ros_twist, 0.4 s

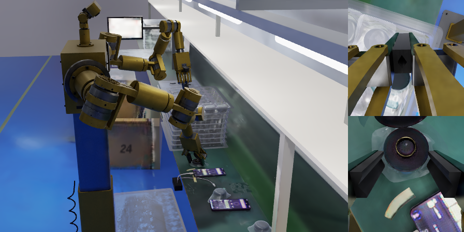R 457 80 19, 27 43 -86, 85 -52 1, 54. L 449 357 304, 10 -32 -94, -95 -33 1, 0. Camera 83 -1766 958, 13 93 -34, 99 -14 0

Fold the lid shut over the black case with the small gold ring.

right_twist: {linear: {x: 0.000, y: 0.000, z: 0.000}, angular: {x: 0.00, y: 0.00, z: 0.00}}
right_gripper: {position: 0.038}
left_twist: {linear: {x: 0.010, y: -0.158, z: 0.108}, angular: {x: 0.00, y: 0.00, z: 0.00}}
left_gripper: {position: 0.000}
